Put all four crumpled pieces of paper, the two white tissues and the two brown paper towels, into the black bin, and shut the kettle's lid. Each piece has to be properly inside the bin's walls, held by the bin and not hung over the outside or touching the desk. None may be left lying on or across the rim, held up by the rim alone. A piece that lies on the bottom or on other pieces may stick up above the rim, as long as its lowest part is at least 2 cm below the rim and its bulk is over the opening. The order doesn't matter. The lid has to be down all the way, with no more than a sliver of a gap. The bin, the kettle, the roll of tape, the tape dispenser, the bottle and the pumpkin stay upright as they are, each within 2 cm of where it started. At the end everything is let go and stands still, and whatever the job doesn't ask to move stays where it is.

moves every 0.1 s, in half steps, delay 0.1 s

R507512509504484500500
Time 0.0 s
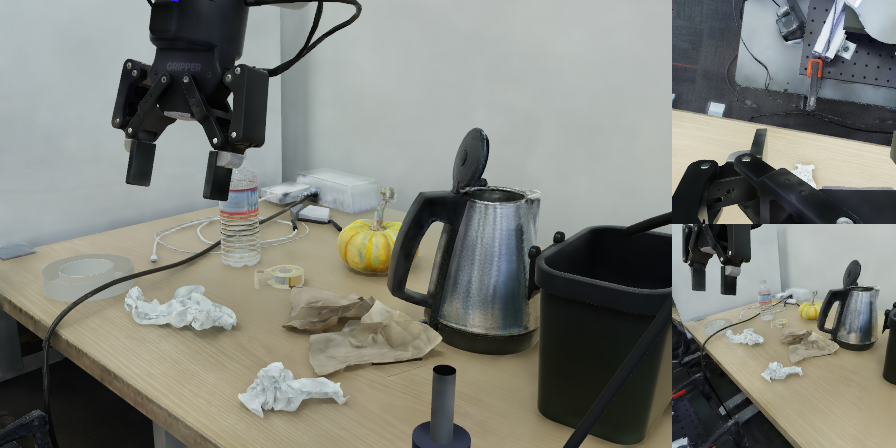C517 R467537385483595475419501558087e376446343

R517526517508470501500
R521536522510464501500
R521534520508464501500
R521530520508464501500
R521530520508464501500
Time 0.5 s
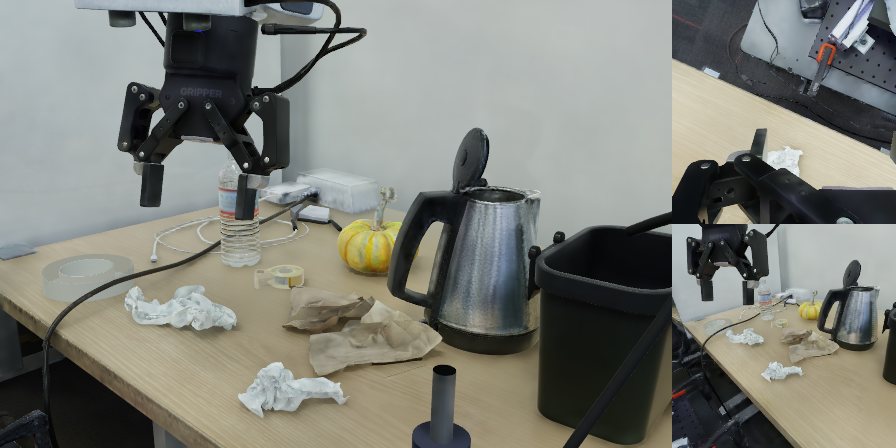C517 R470543390490597478406497533087e380445342

R521534518510464501495
R521532520510464501495
R519532519510464501495
R521532522508464501500
R521532520508464501500
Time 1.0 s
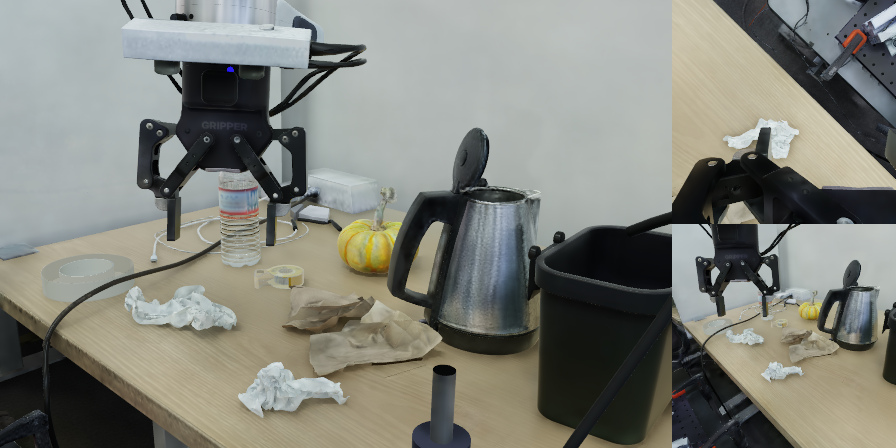C517 R475551395496598483400495499082e386444340

R521532520508464501500
R521532520510464501500
R521532520510464501500
R521532522510466501500
R521532522508466501500
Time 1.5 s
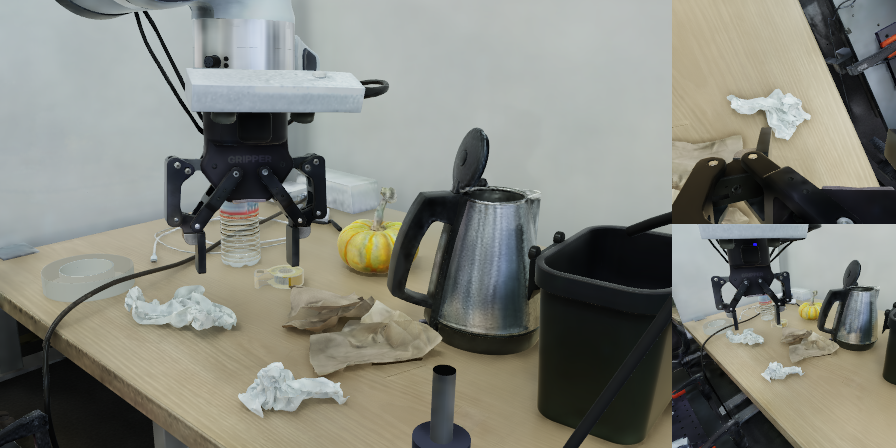C517 R480559400499600491406496466081e393442341

R513520513504480500500
R511518509504482500495
R513514511506478500495
R513520513506478502500
R507514509504488502500
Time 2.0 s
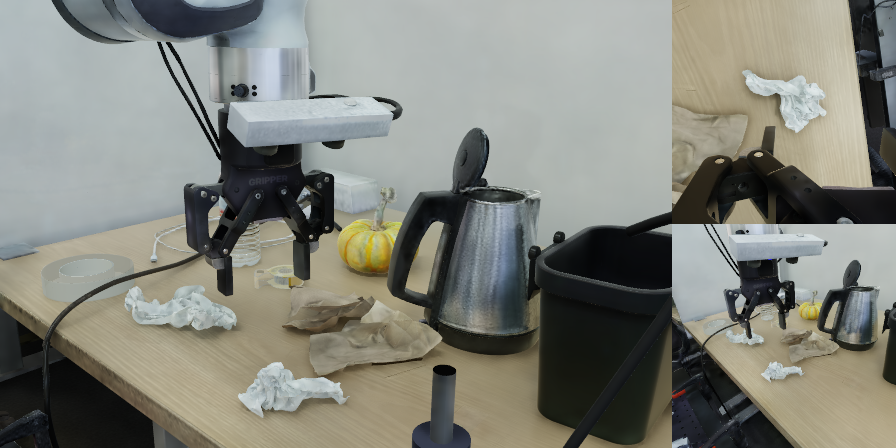C517 R483564404500600496416498446076e399441343

R507508509504490500500
R508508507504488500500
R507512509504488500500
R507514509502488500500
R509512509504486500500
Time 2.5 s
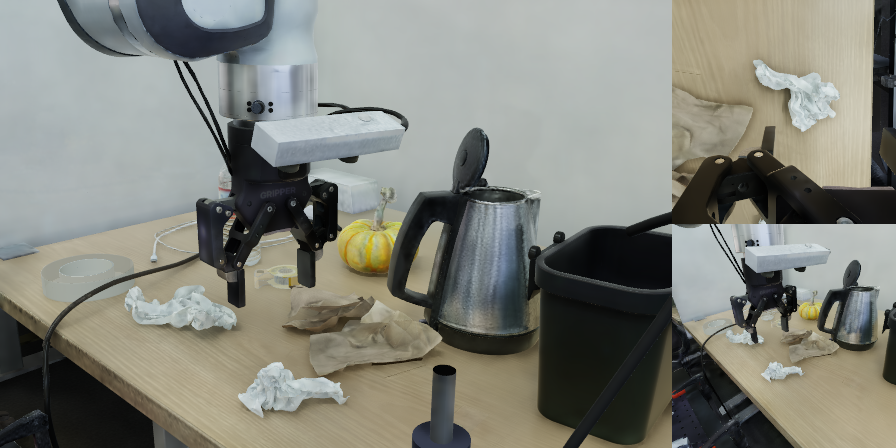C517 R485567406500600499422499437076e403441344

R508510507502490500500
R504504504
Re508502495
Re507502492
hold
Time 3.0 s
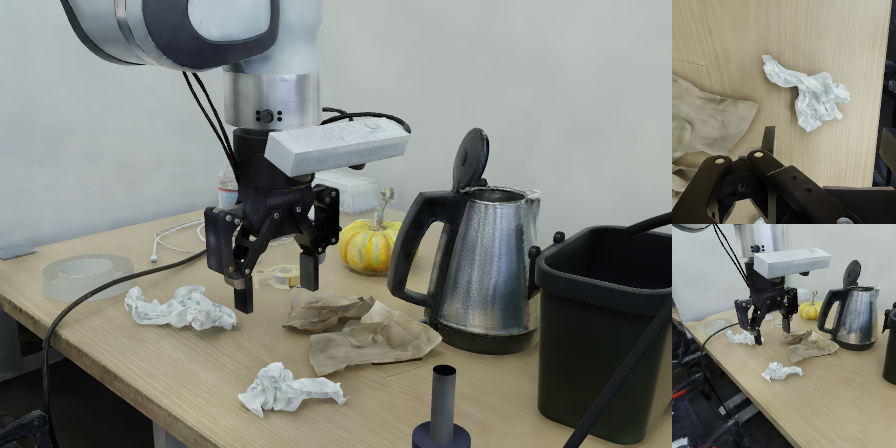C517 R486568407500600500426500433076e406440346

hold
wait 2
R496530498500492500500
R494560496500482500500
R494564496502484500500
R500558500500490500500
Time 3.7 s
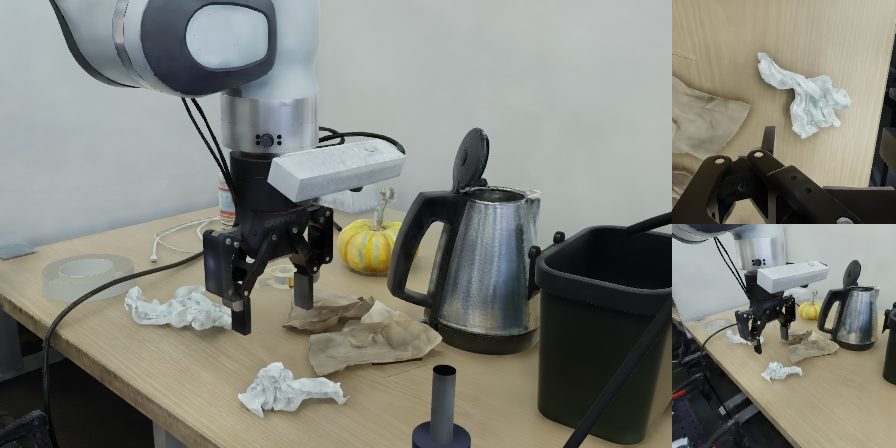C517 R485575406500600500431500427076e409440348

R500550500502494500500
R498558500500494500500
R500536502
R502524502
R504522500
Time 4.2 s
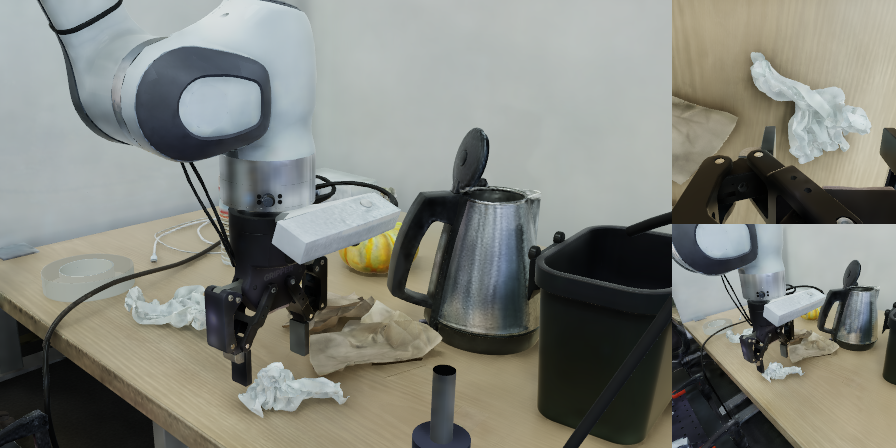C517 R484586406500600499435500424076e417438361

R502530498
R500528502
R502520502
R502516498
R502516498
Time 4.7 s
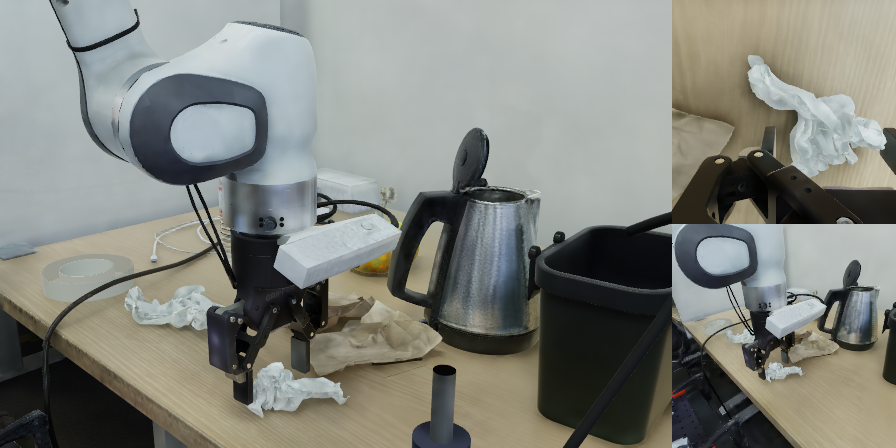C517 R484592406500600500435500424076e420438369

R502516500
R502516500
R502510500
R502504498
hold
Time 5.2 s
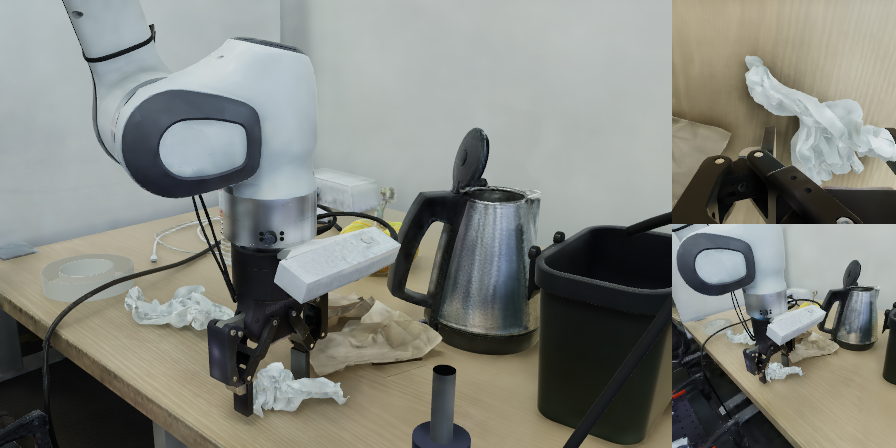C517 R484595406500600500435500424076e422439375

hold
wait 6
R500502500500500500460
R500502500500500500460
R500502500500500500460
R500502500500500500460
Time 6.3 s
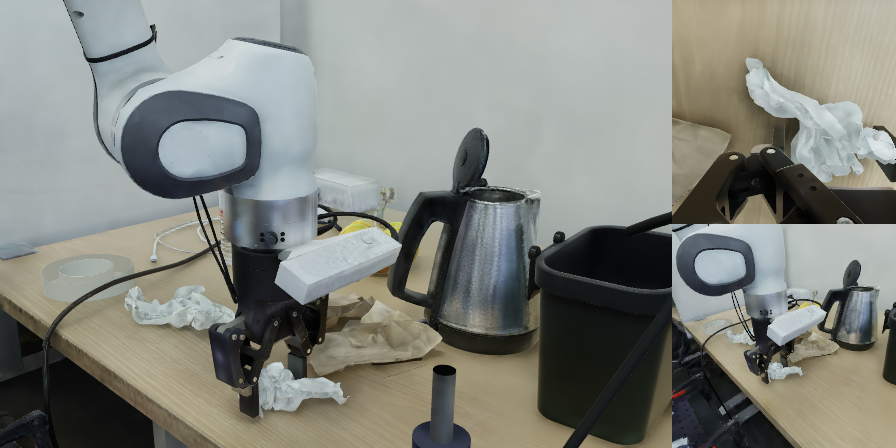C517 R484595406500600500435500424060e422439375

R500502498500500500460
R500502498500500500460
R500502500500500500463
R500502500500500500463
R500500500500500500463
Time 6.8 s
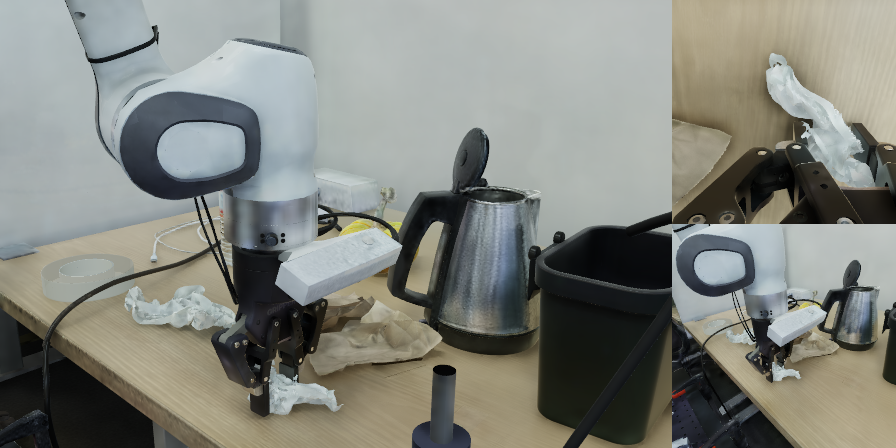C517 R485595406500600500435500424037e422439374

hold
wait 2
R500454500
R500406500
R508368497e418508308
R513366489
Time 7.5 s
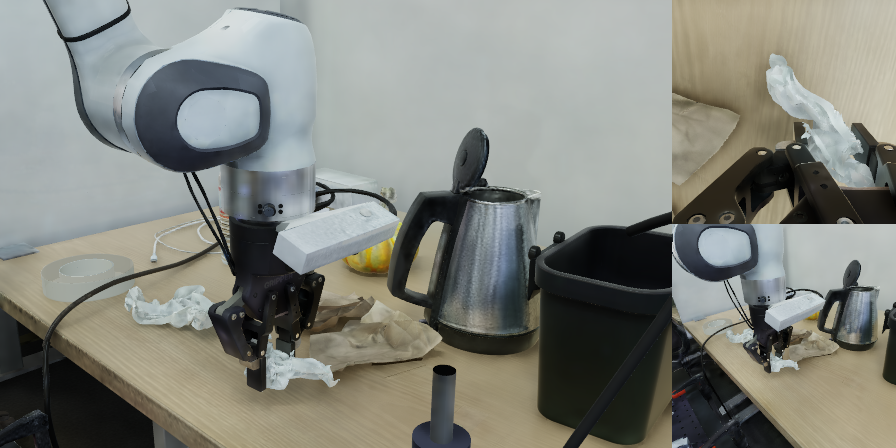C517 R485584406500600501435501424037e417439361

R514396503
R525398510
R544394499
R550398498
R570416503
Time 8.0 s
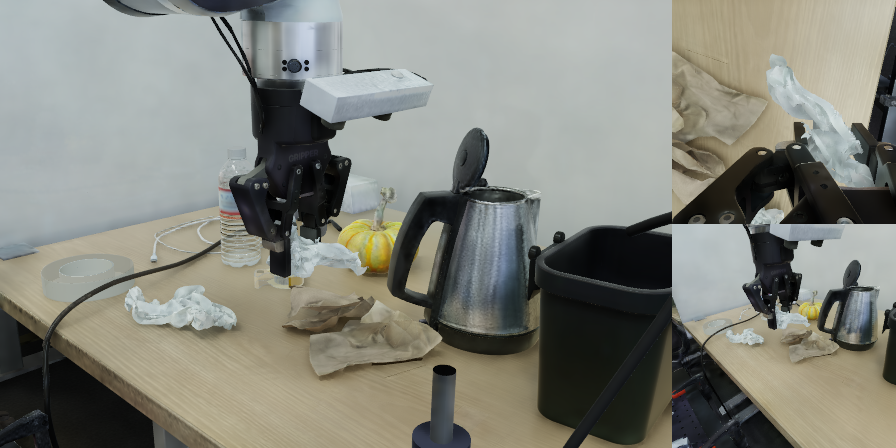C517 R492555405501600500435501424037e405443339

R582428508
R582452504
R572470505
R566480505
R544486505
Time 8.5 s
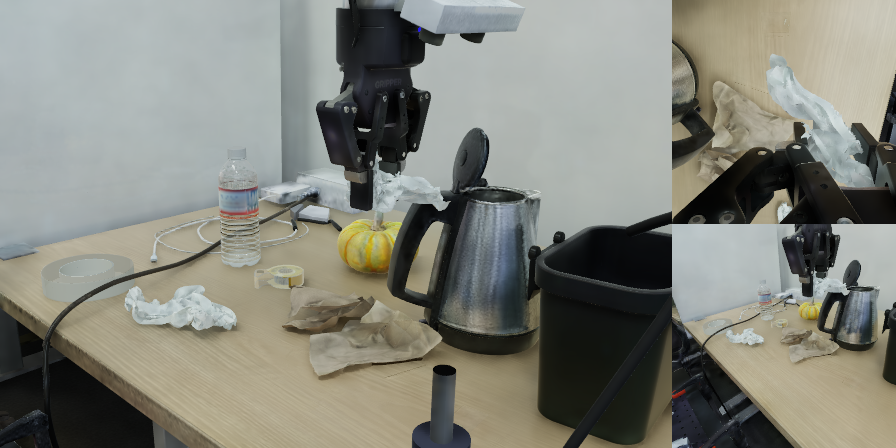C517 R511542406500600500435500424037e411440347

R546488505
R554492506
R578492502
R552494508
R546498507
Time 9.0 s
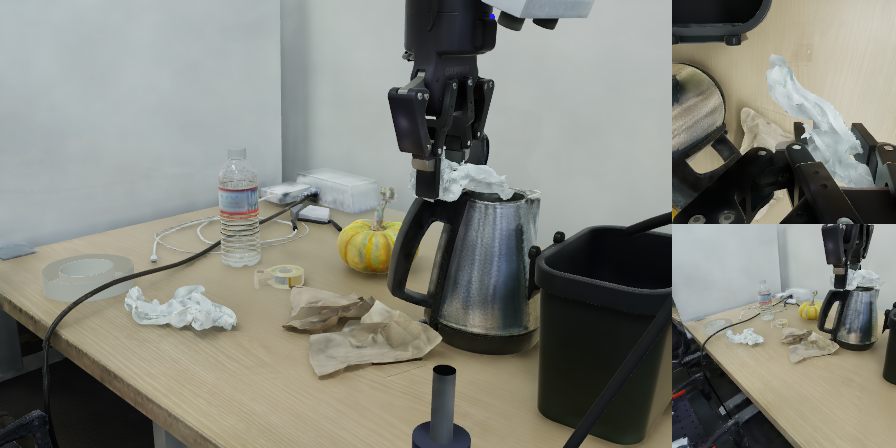C517 R525539406500600500435500424037e419439362

R556498504
R580498500
R551500510
R545502511
R556498502
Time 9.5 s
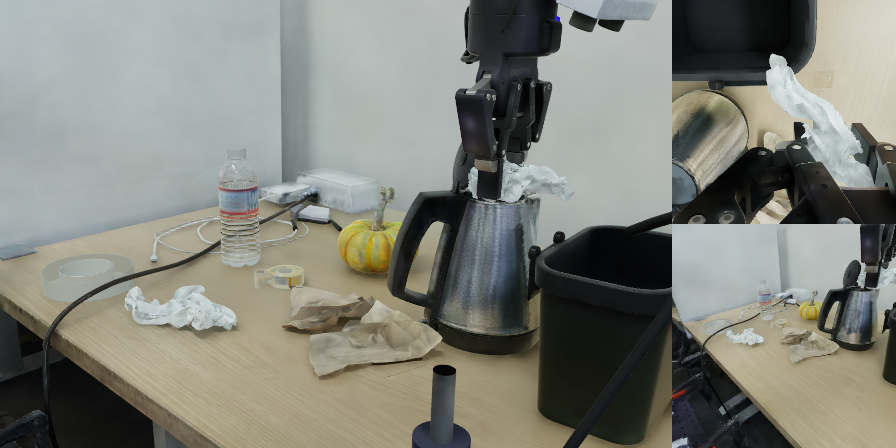C517 R539540406500600499435499424037e426441385

R578498498
R549504512
R545502513
R556498504
R572504501
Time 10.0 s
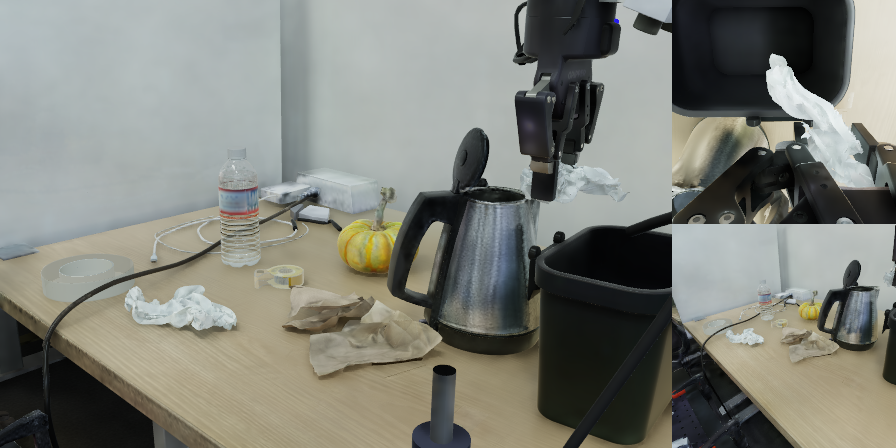C517 R553540406500600500435500424037e435449399

R551510510
R535508515
R530504506
R532512500
R528516506
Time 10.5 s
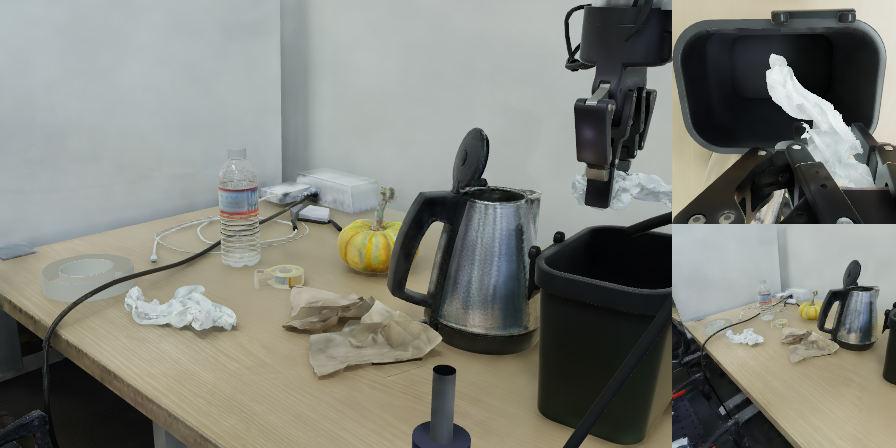C517 R564542406500600500435500424037e445457404

R521508510
R518504507
R516504503
R516508505
R516506507
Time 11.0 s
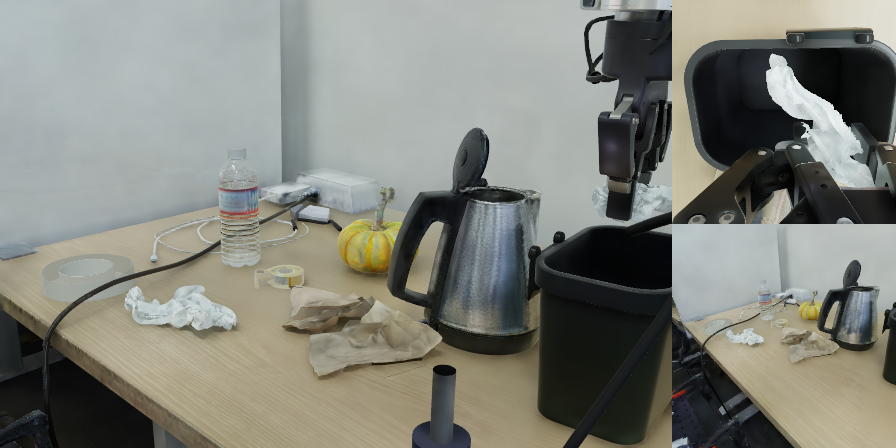C517 R569545406500600500435500424037e450461405

R514506507e515508491
R508502507e509502491
R504500502
R502496504
R500498506
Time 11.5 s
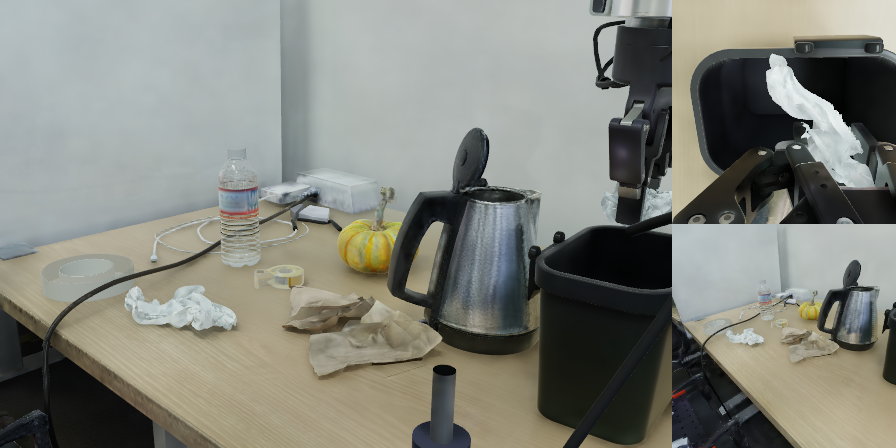C517 R571546406500600500435500424037e452462404

R500498506
R500500506
hold
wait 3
R495528510
R491556517
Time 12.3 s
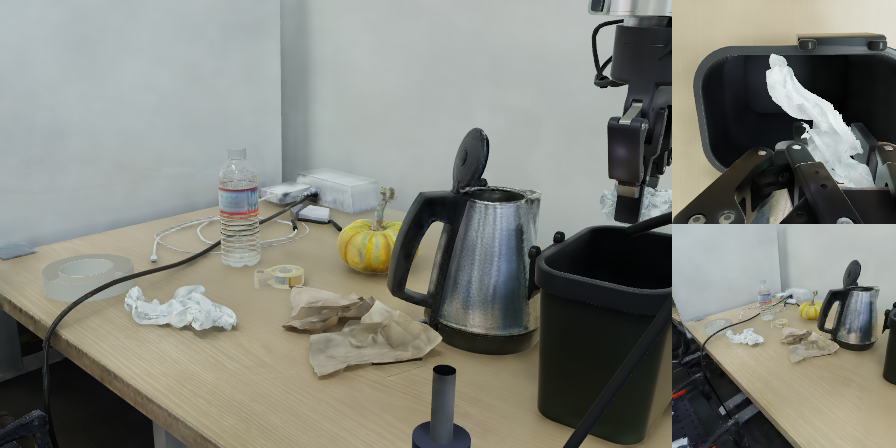C517 R571546407500600500435500424037e452463405

R491566519
R497566510
R500562502
R502566496
R504570498e518516499
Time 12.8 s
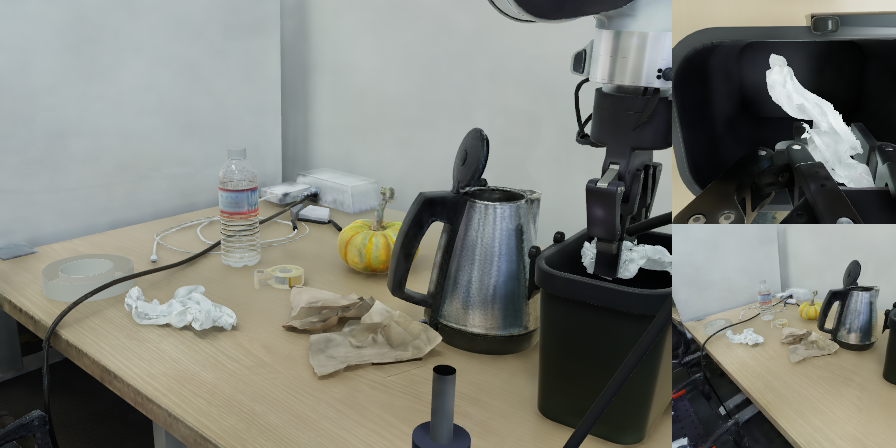C517 R569562410499600500435500424037e453465408

R504566502e518516497
R502560498
R500536496
R502530502
R502528500
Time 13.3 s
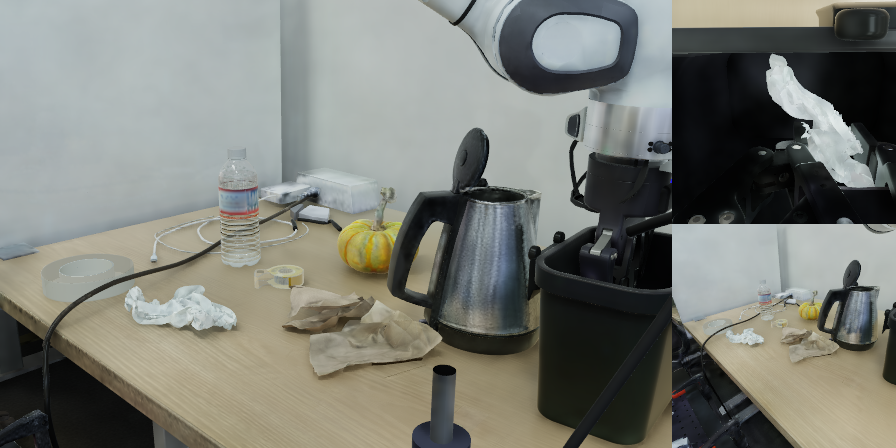C517 R569576410500600500435500424037e456469408

R502536498
R502532498
R502520500e509504493
R502514500e507500488
R500516498
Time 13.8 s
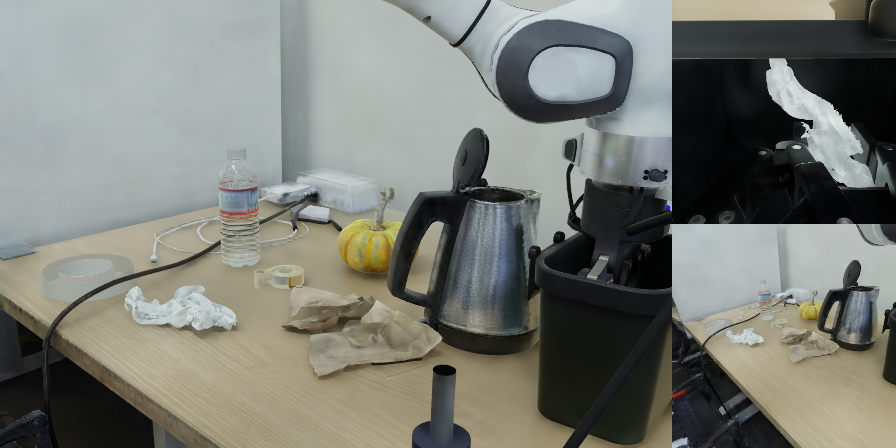C517 R569582410500600500435500424037e458472409

R500514498
R500516500
R502514498
R502510498
R502504498
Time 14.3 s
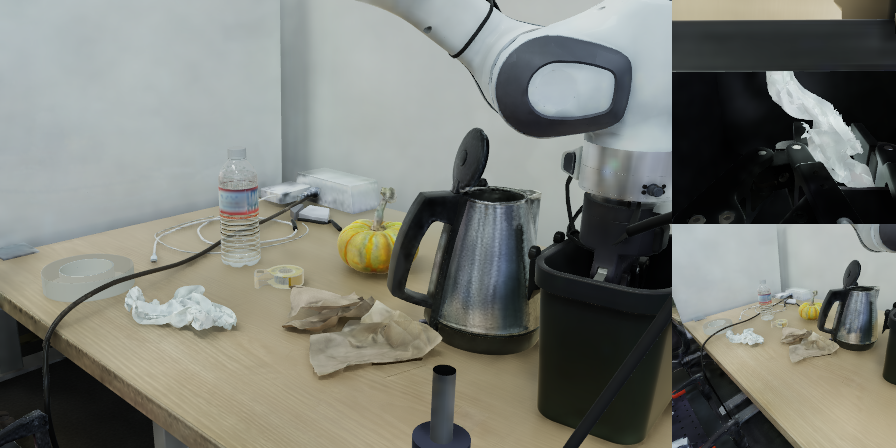C517 R569585410500600500435500424037e459472408

hold
hold
hold
R500500500500500500522
R500498500500500500522
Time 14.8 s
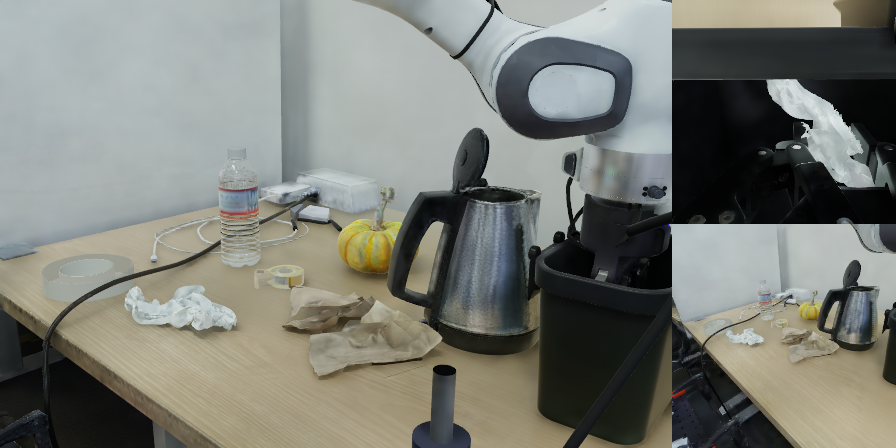C517 R569586410500600500435500424037e459472408

R500496500500500500522
R500496500500500500516
R498498500500500500507
hold
hold
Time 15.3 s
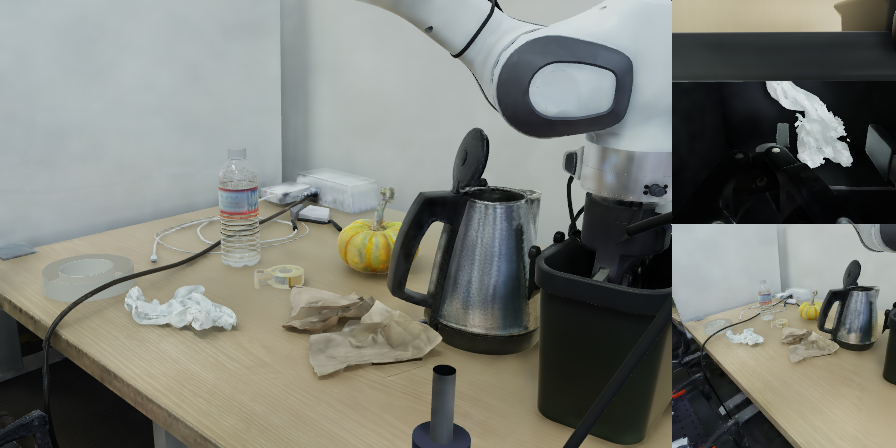C517 R569585410500600500435500424059e459472408

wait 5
R500452500
R500402500
R498368502
R496374500
R500392496
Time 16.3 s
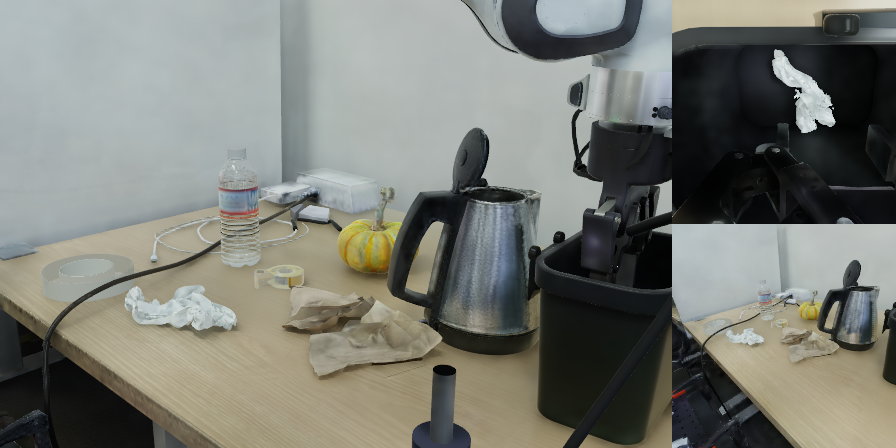C517 R569565410501600501436501424059e454464404

R500390498e484470469
R466408502508502497500e453442457
R432436503517504493500
R412484504517504493500
R421504506511502493500
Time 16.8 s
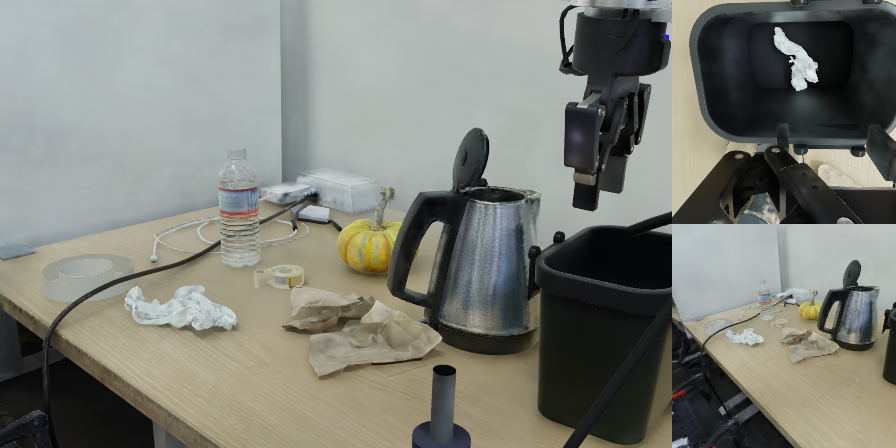C517 R561543411503600509434509425059e443452395

R431510505508504495500
R452506501506502494500
R450502502508502495494
R445508506508504495494
R427514511510504495495
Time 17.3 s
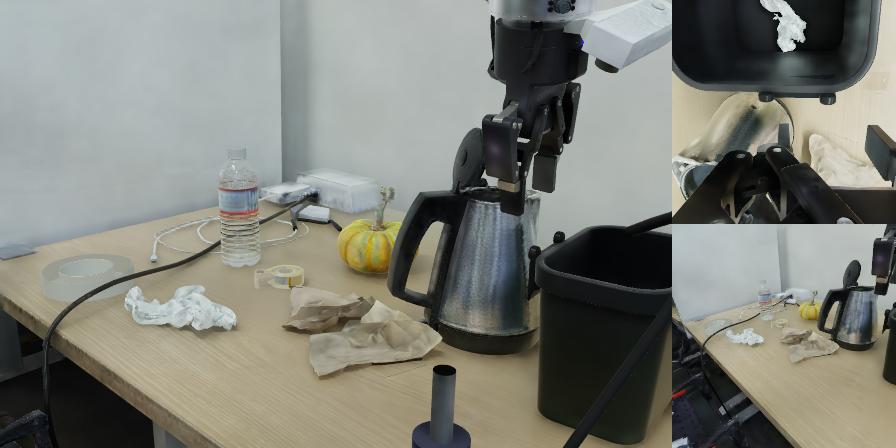C517 R545544412508598517433518428055e428442383

R450508504508502495500
R455510507508502495500
R451520513508502495500
R432528519511502493500
R453516509508502495500
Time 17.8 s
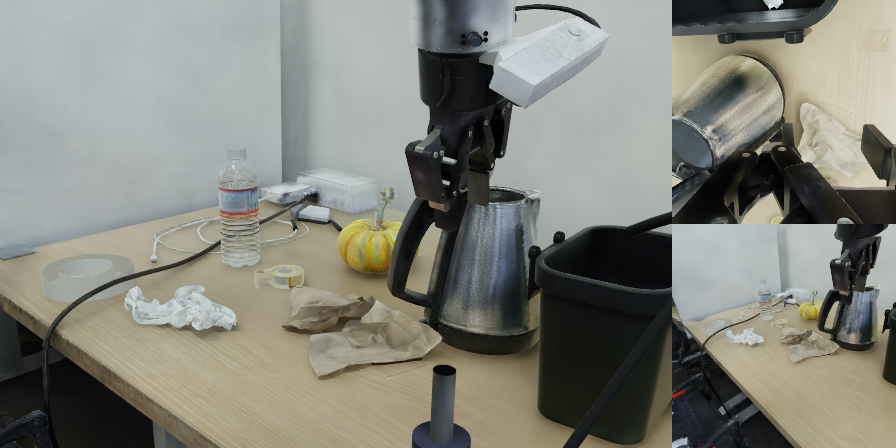C517 R530549416512596526433527431053e419438369

R467524512506502494500
R470538520508504495500
R460552529511504493500
R473534518508502495500
R493524516508500497495
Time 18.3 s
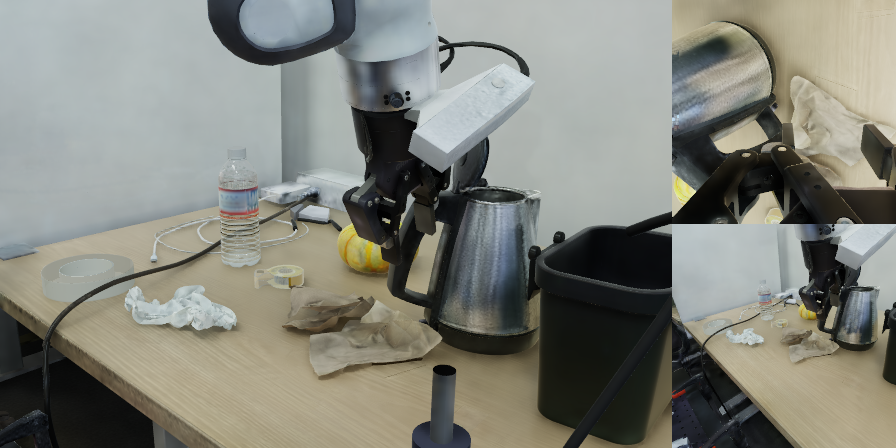C517 R519558420517593533433535435053e415438364

R505526516508500497495
R507534515506502496500
R505530514
R505516512504502496500
R508512507
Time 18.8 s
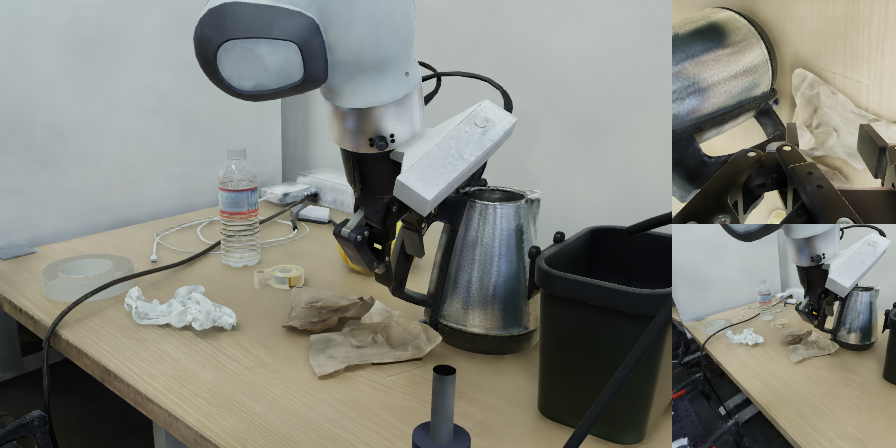C517 R518565424519591538433540437048e419438368

R506512506
R506514506502500498500
R507510509
R506512506
R506506506
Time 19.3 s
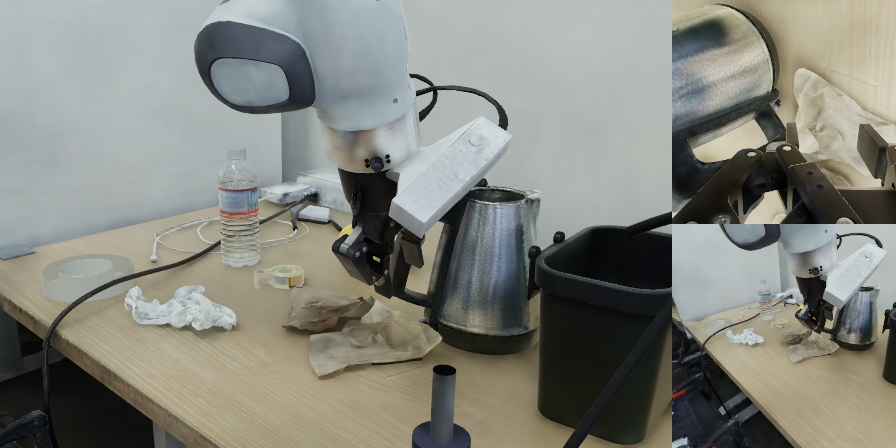C517 R518569425520589540434543439048e420438373

R506502504
R508498501
R506498500
R504498500
R504498500
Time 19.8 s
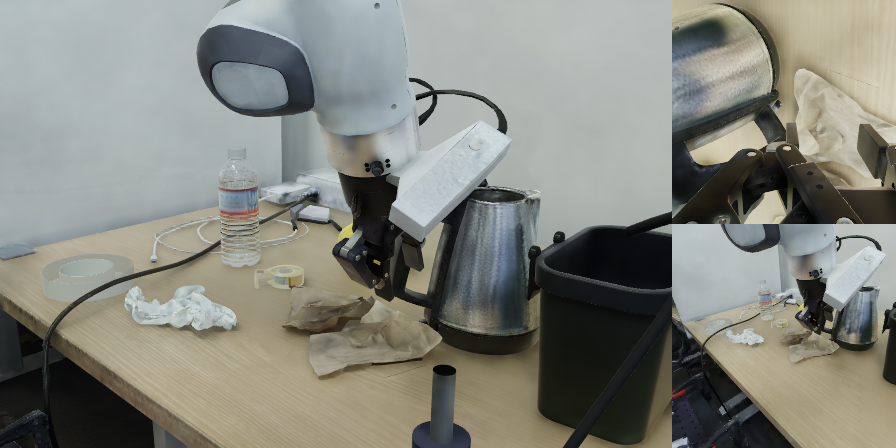C517 R518569426521589540434543439048e421438375

R504498500
hold
hold
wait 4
R507526513502500500494
R514542523500502504494
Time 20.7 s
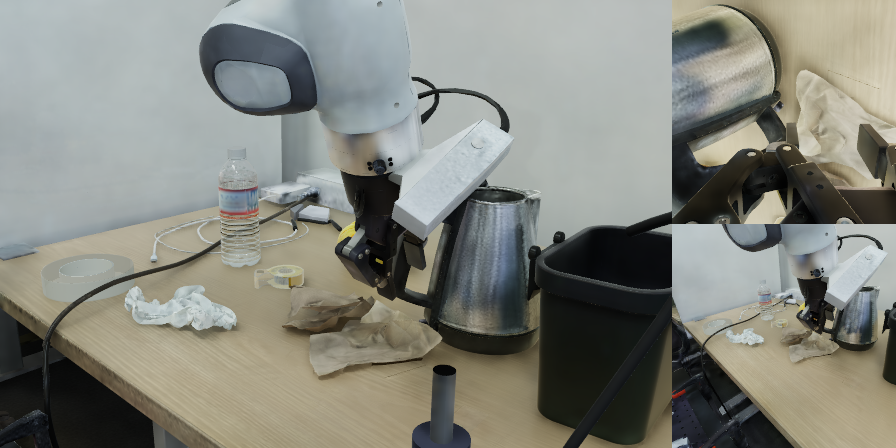C517 R518570426520589540434543439047e421439376

R516542523
R509516515
R502494500e508496473
R501492492e504494472
hold
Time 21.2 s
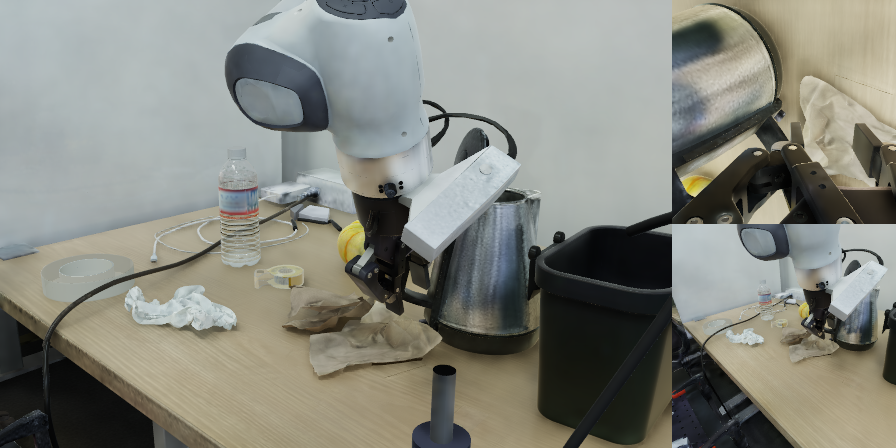C517 R521575429519590540432541439042e425441386

R496502504
hold
hold
hold
hold
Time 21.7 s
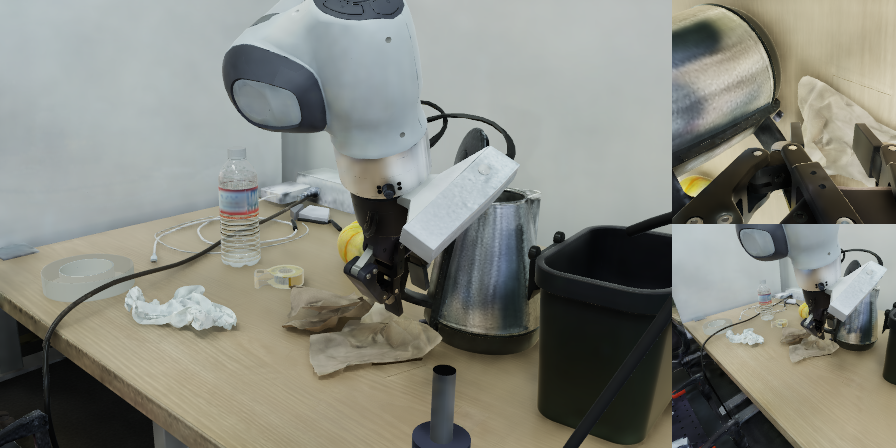C517 R520576429519590539432541439042e425441385

hold
hold
hold
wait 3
R507520513498512506500
R512540523493524512500
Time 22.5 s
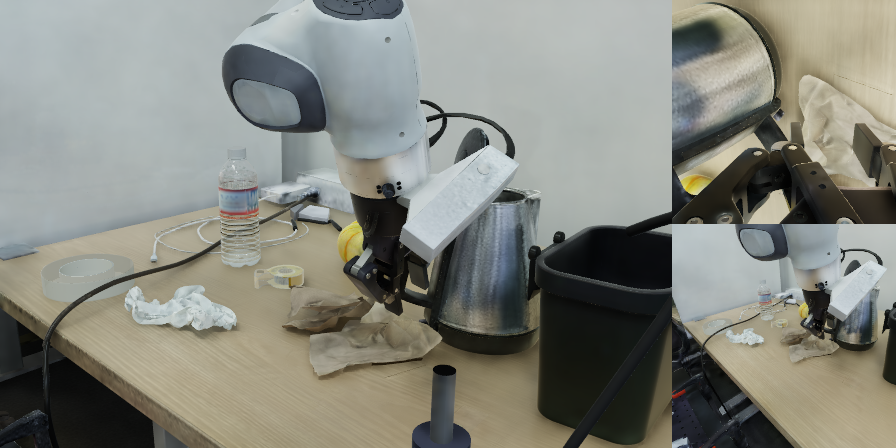C517 R520576429519590539431541440042e426441386

R518554529491522511500
R516548527493514508500
R515532517498510504500
R510516507
R505518508
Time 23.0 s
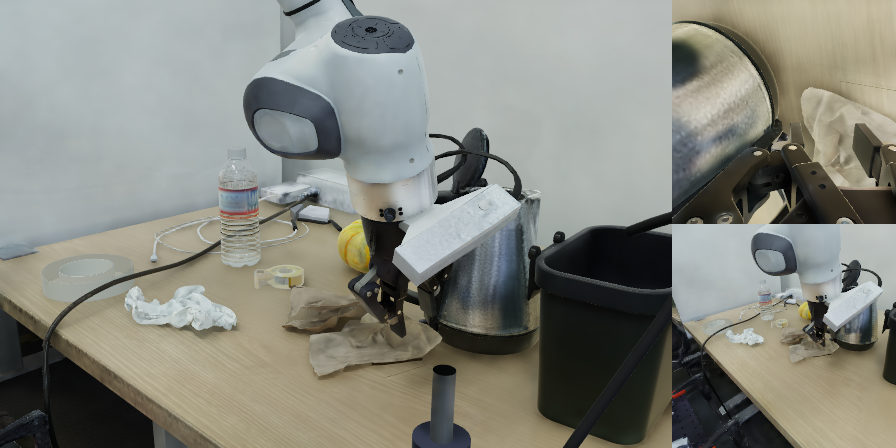C517 R523586434518593533421533449042e431446397

R506520506
R508522507e522512508
R508518507e520510503
R508514507
R506514506
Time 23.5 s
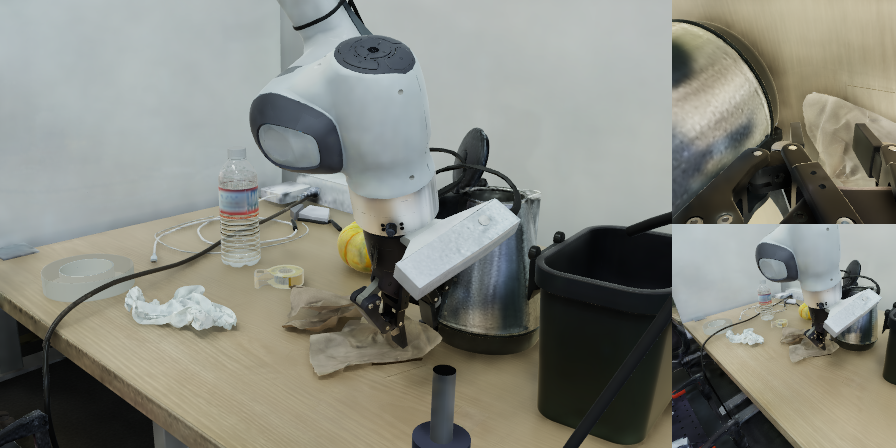C517 R524590436518593532420533450042e435449399

R505518508
R506514504
R504508502
R502502500
R504502500
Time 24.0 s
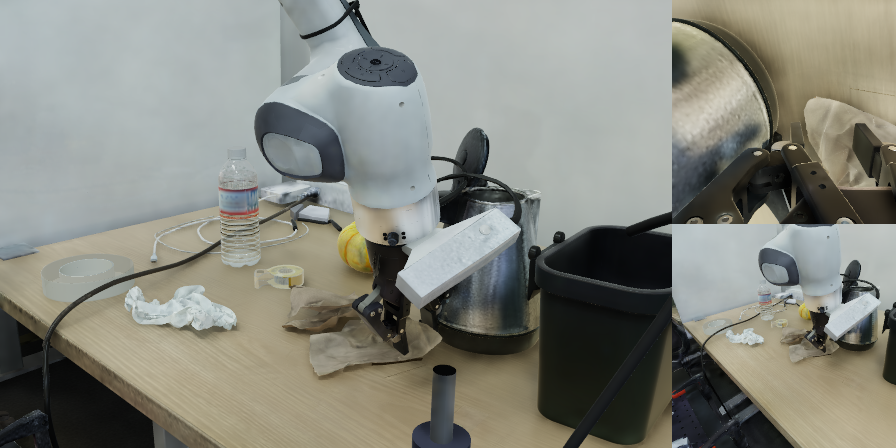C517 R524592437518593532420533449042e436450401

hold
hold
hold
hold
hold
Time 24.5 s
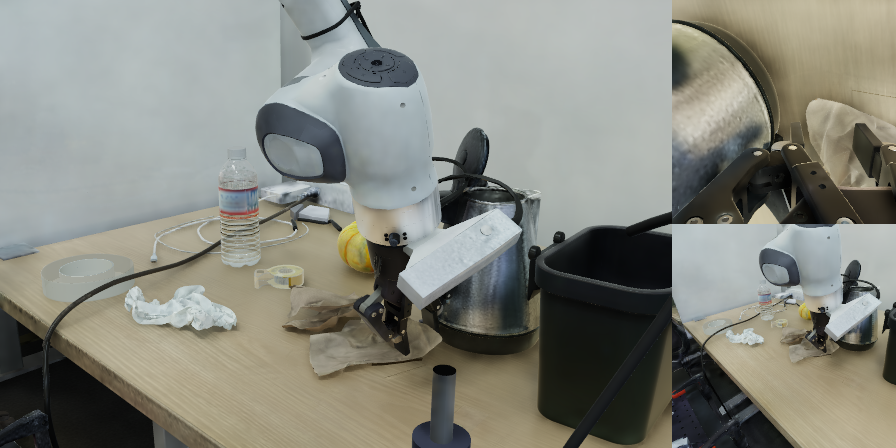C517 R525593437518593532420533449042e436450401

hold
R500500500500500500460
R498502500500500500460
R498502500500500500461
R498504500500500500470
R498504498500500500478
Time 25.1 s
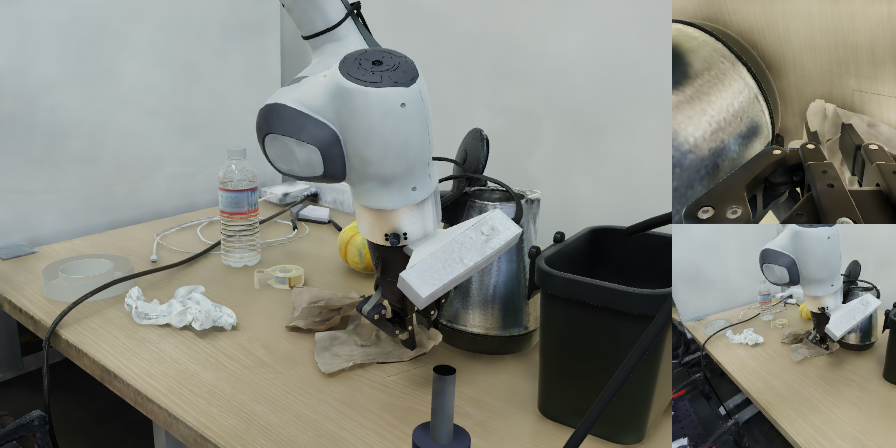C517 R525593437518593532420533449022e437450401

R498506498500500500478
R498506498500500500478
R498506498e509500493
R498506498e509500493
R496506498
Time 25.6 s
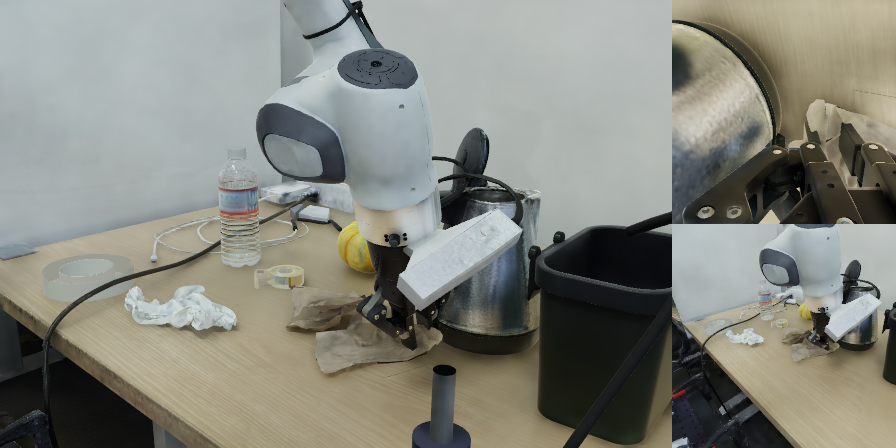C517 R525593437519593533420534450022e437450401

R496506498
R496506498
R496506498
R496506498
R496506498
R496506498
R496506498
R496506498
R496506498
R485486479
R475464462
R466428447498504502490
R467404454500506502490
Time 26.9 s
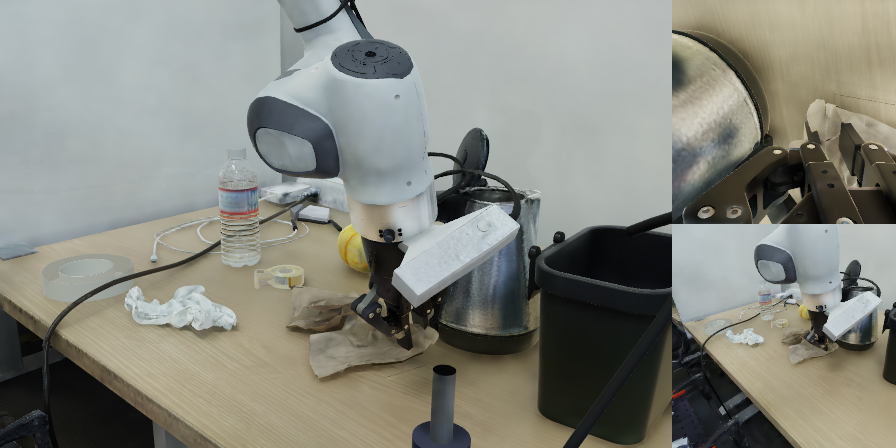C517 R522588432518593532420533450022e434447396

R471404460497516508490
R480444472495516508490
R486444475493518508490
R489462485496516504490
R486430471496522506490
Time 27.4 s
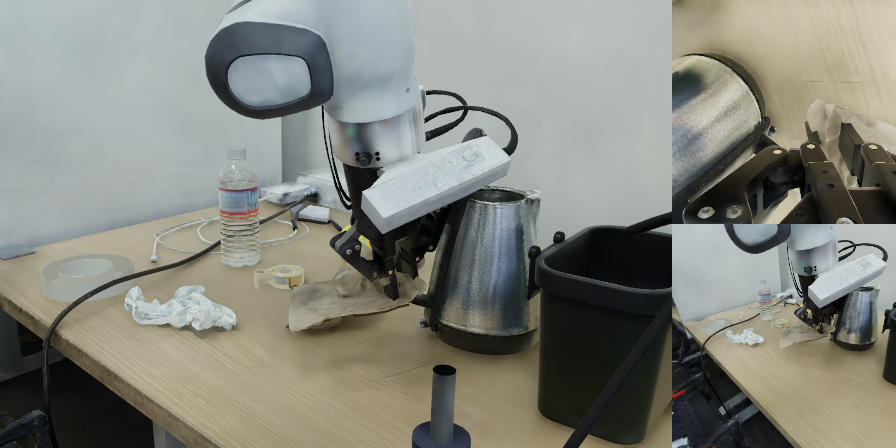C517 R518570424518594527413528460022e420439377

R483414459495530510490
R490396447491534513490
R494394447491534513490
R524416444491534511490
R546430443491534511490
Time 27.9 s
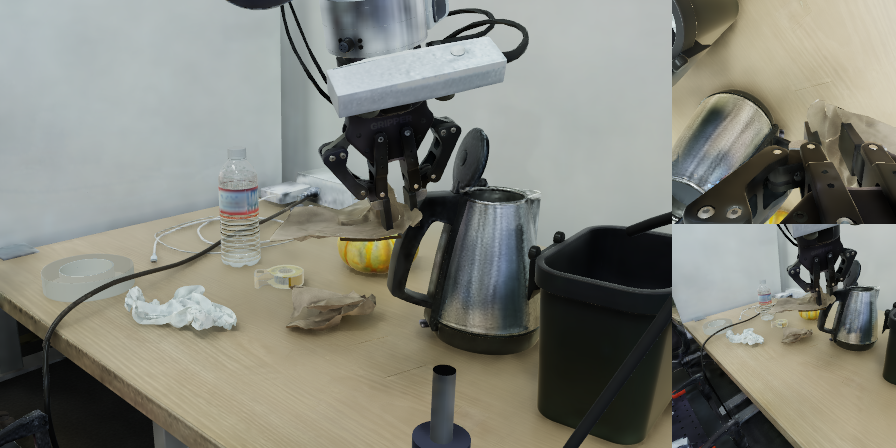C517 R517547412515597518403518486022e406437364

R563466456493528510490
R568490475493522510490
R571508487495522508490
R543500489498514504490
R545492493498514504490
